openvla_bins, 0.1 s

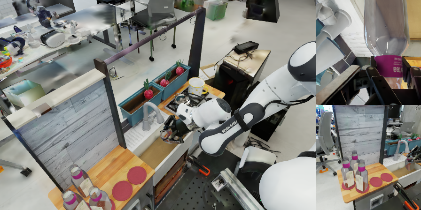R 32 145 991, -64 42 64, 30 91 -30, 40. Camera 919, 0 -71 -71

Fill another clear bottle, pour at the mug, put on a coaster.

132 126 137 128 132 129 0
